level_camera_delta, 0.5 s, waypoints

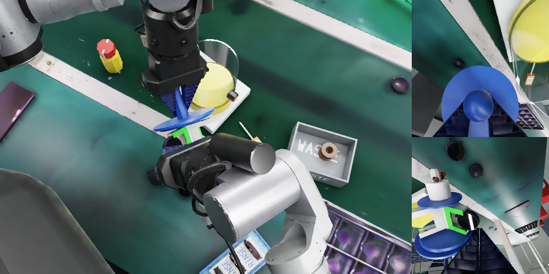R -69 679 199, -44 82 36, -85 -25 -47, 4. L -53 719 299, 0 93 -38, 88 18 44, 22. Camera 869, 0 95 32, 100 0 0

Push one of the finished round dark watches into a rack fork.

R501531514500499500499 L500500501500500500478
